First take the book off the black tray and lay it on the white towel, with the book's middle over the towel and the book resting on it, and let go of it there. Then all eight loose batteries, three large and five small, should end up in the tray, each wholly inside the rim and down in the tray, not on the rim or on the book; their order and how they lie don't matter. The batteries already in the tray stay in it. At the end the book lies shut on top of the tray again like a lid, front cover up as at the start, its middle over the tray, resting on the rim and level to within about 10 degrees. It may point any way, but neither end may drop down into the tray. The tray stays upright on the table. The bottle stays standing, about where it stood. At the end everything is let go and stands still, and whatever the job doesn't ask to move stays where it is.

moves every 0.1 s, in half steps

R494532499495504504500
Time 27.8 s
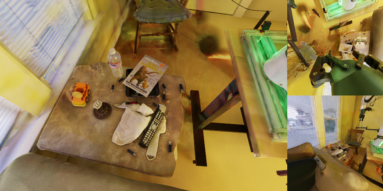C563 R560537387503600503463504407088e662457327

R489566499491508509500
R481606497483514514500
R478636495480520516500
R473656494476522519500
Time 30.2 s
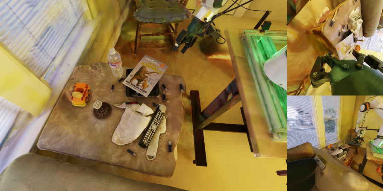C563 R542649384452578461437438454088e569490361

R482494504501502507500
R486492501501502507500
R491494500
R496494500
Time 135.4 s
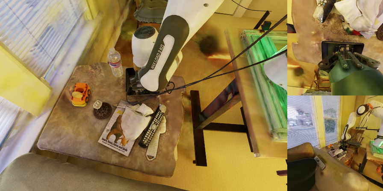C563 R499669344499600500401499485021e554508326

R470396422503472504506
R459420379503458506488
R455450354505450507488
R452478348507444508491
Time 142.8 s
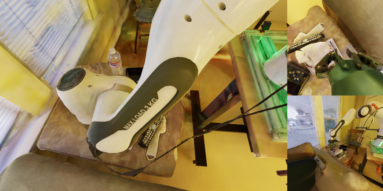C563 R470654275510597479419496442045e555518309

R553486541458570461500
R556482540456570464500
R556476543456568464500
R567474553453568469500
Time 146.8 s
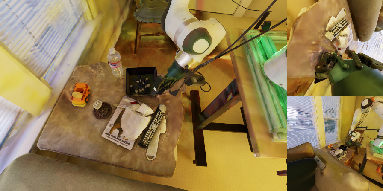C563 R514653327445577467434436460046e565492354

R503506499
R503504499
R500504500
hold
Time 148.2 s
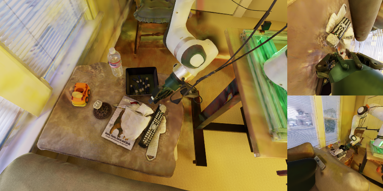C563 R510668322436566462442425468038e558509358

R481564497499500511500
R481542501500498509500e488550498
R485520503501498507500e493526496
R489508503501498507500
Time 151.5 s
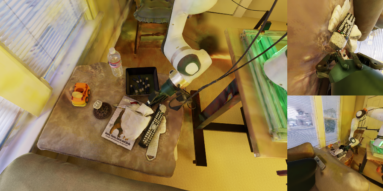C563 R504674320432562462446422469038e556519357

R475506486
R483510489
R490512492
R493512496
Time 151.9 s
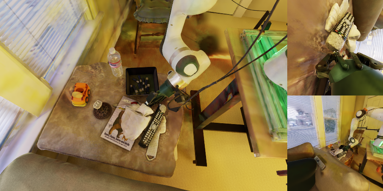C563 R503674319431562461447421469038e555519356

R493512496
R493512496
R494510494
R496510495
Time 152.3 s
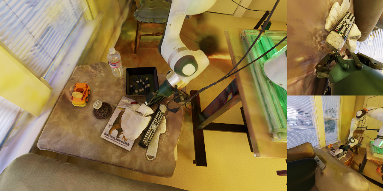C563 R502674319433563462446422468038e555519356

R497508496
R499508497
R501508498
R502506501
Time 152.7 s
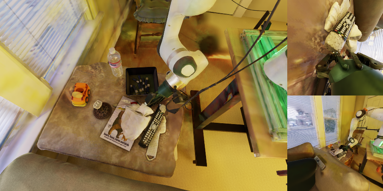C563 R502675318433564462445423468038e555519355

R502504501
hold
hold
hold
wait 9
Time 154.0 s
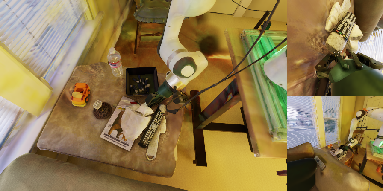C563 R502676318433564462445423468038e555520356

R500490500493500512462
R498482499486500525462
R499472497479498534465
R505468496477498538475
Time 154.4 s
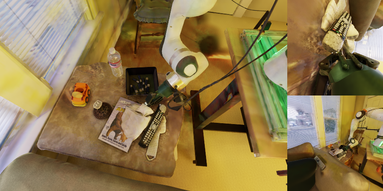C563 R500673318427553458453415474013e555521359

R505460496479500539486
R502454492480500537489
R501444489481498538491
R499434486480498539493
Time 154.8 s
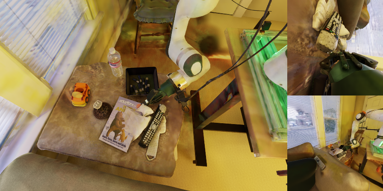C563 R498666317418534453470406485005e558526365

R502450488488498530494
R507470492494498519495
R508484493499498511495
R508486490500496509495
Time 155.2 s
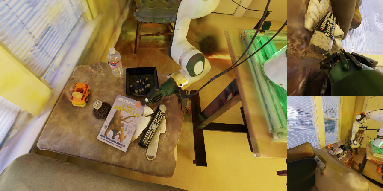C563 R498662317416525452477403489005e559527368

R507488492501496507495
R507488492501498507495
R507492495
R508496498
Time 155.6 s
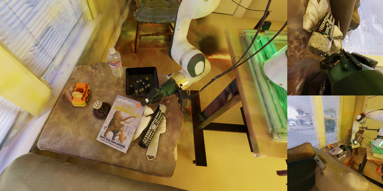C563 R498661316416523451480403489005e559528368

R506498501
hold
hold
hold
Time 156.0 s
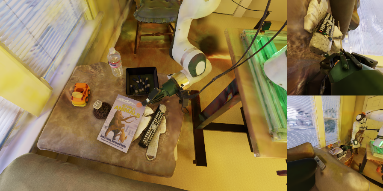C563 R499661316415523452480403489005e559528369

hold
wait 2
R500464509497496505495
R503430520493494512495
R510426560492488510495
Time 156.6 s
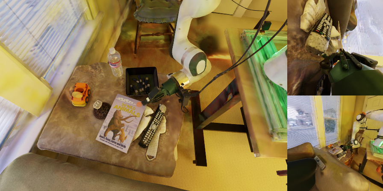C563 R499657316416518449485402490005e560527370

R518434599494482506495
R522452631496478500495
R522462642497476496495
R517472639498474495495
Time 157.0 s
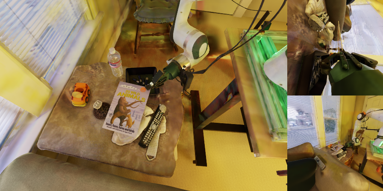C563 R504651334421515440489401490005e564521376

R512480635498474495495
R508484630497472496495
R508488630497472496495
R507490632499472497495
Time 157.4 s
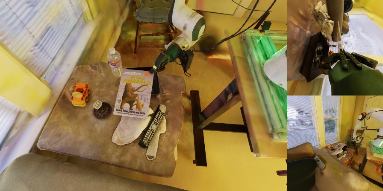C563 R508647354430515430490401488005e568520381

R506496634499472497495
R506504634500472496495
R506512634501472494495
R502532604506478489495
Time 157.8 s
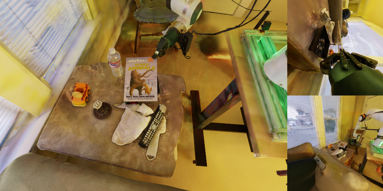C563 R512645374440517422491402485005e571523386

R495548575512482486495
R488558539511488488495
R482560515508492490495
R479550505505496491495
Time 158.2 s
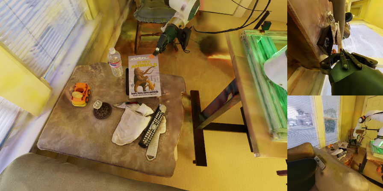C563 R513650381445521420489402482005e572528388

R480538503504496493495
R479526505504498493495
R477518508506498494495
R477514508506498494495
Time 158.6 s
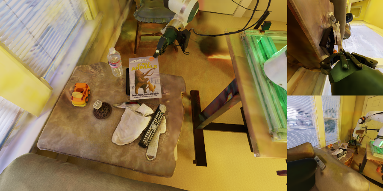C563 R513652381445522419488402482005e572530387

R478512506506498494495
R482512504505498496495e498504499
R487512502e500504500
R495508502
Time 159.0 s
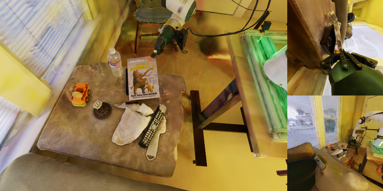C563 R511654381447525419486403479005e571531387

R500504500
hold
hold
R499496502
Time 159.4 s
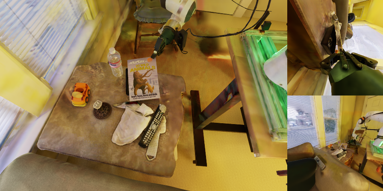C563 R511655381447525419486403479005e571531387

R498494504
R500494504
R501496503
R499496502
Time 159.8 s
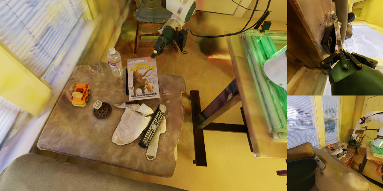C563 R511654381446524419486403480005e572531387

hold
hold
hold
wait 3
R505518503507500495514
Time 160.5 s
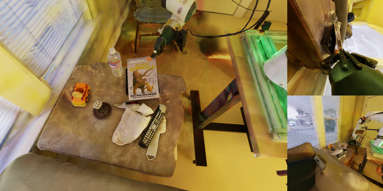C563 R511654382446525419487403480005e572531387

R507536508515500490500
R509556509522500485508
R511568506526498482500
R512574502528498479504
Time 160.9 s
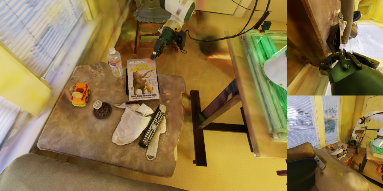C563 R511661384448535422481406470013e571532386

R514580499528498479509
R514560499520500484520
R513540498513502489511
R509522500507502492509
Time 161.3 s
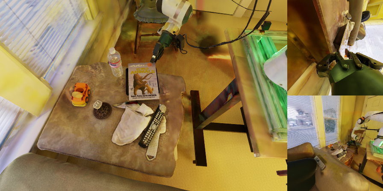C563 R511668383452545425476411462034e568532383

R509516505503504495500
R509512505502504496500
R507512504502504496500
R507512499
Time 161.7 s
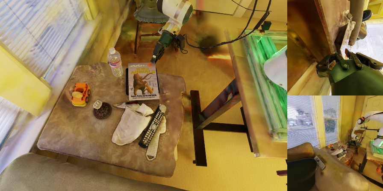C563 R512669384451547426474412461034e568532383

R505508496
R501504494
hold
R508498511
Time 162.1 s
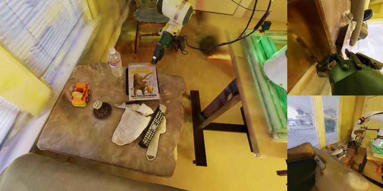C563 R512670383452548426473412461034e567532381

R516498525
R523492538
R527482542
R526448540504500497512
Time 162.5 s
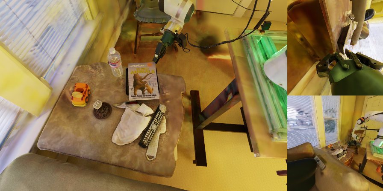C563 R516670388452550428472413459035e567531382

R524414539510498494512
R528384541528498483509
R533366539544496470500e495304426
R532374525547496464500e495308413
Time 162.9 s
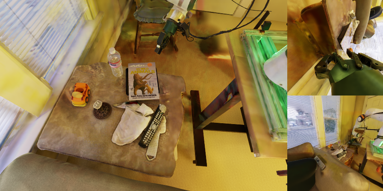C563 R518660398456563436465423447046e566519378

R530386507543496467500
R529420489526498478500
R531454485514498487500
R532480488504498493500
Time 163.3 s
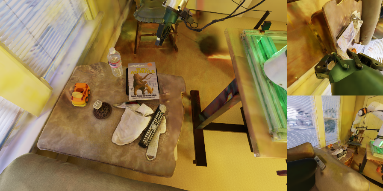C563 R519649398463576447458435437046e565502368

R527492497
R520494502
R512492502
R505490503
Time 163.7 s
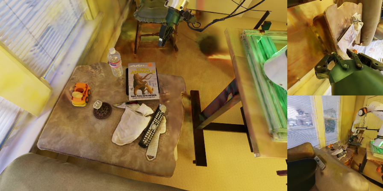C563 R522649398465577447457436436046e566501368

R500488500
R498490499
R496494495
R496498495
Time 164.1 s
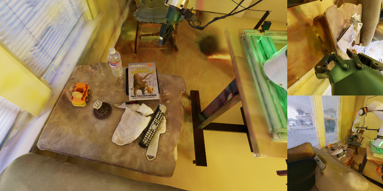C563 R522648398465577446458436436046e567500368

R497502496
R498504499
hold
hold
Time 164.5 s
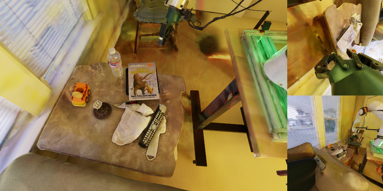C563 R522648398465577446458436436046e567499368

hold
hold
hold
hold
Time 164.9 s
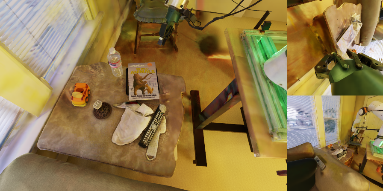C563 R522648398465577446457436436046e567499368

hold
hold
hold
hold
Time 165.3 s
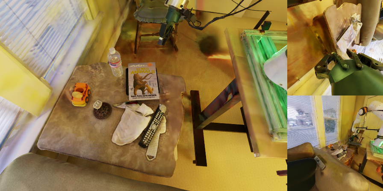C563 R522648398465577446457436436046e567499368

hold
hold
hold
hold
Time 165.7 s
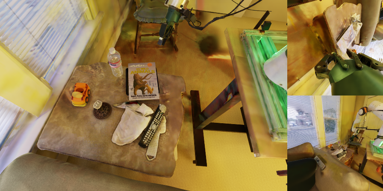C563 R522648398465577446457436436046e567499368

done
